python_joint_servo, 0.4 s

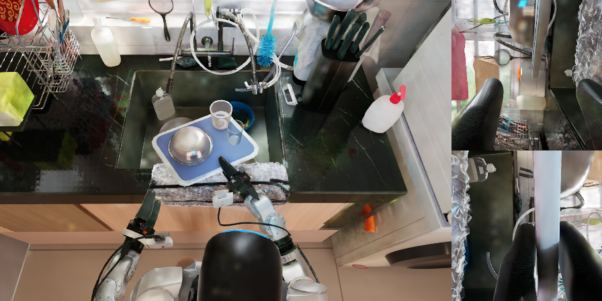R joints -23 -7 24 -6 -71 -11 22, 343 65 99, 71 71 -3, 3 0 100, 12. L joints 51 32 23 -36 48 -22 11, 211 228 107, 98 -21 0, 0 -1 -100, 51. Camera -23 20 836, 49 5 -87, 12 -99 2
right.servo_j([-0.397, -0.116, 0.417, -0.102, -1.246, -0.195, 0.382])
right.gripper.move(0.012)
left.servo_j([0.884, 0.566, 0.400, -0.633, 0.830, -0.386, 0.198])
left.gripper.move(0.051)

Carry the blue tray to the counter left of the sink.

right.servo_j([-0.445, -0.056, 0.475, -0.040, -1.282, -0.183, 0.363])
right.gripper.move(0.000)
left.servo_j([0.702, 0.599, 0.287, -0.644, 0.862, -0.330, 0.079])
left.gripper.move(0.050)
